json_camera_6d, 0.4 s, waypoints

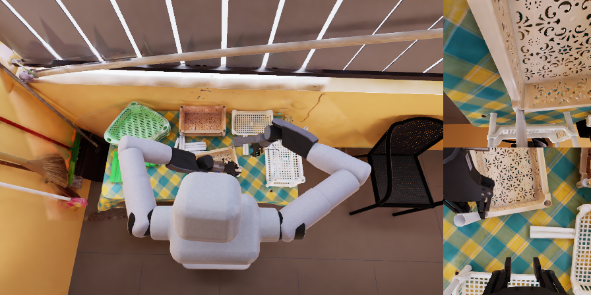R 159 17 1175, -22 31 93, -2 -95 31, 31. L 90 124 1217, 70 18 70, -6 -95 30, 16. Camera 1309, 1 -31 -95
{"right": {"position": [0.159, 0.017, 1.175], "rotation": [-0.974, -0.051, -0.219, -0.020, -0.951, 0.310], "gripper": 0.031}, "left": {"position": [0.090, 0.124, 1.217], "rotation": [-0.715, 0.254, 0.651, -0.060, -0.951, 0.305], "gripper": 0.016}}

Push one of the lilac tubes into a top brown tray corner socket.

{"right": {"position": [0.159, 0.017, 1.175], "rotation": [-0.974, -0.049, -0.219, -0.022, -0.950, 0.310], "gripper": 0.032}, "left": {"position": [0.087, 0.128, 1.229], "rotation": [-0.716, 0.255, 0.650, -0.060, -0.950, 0.307], "gripper": 0.000}}
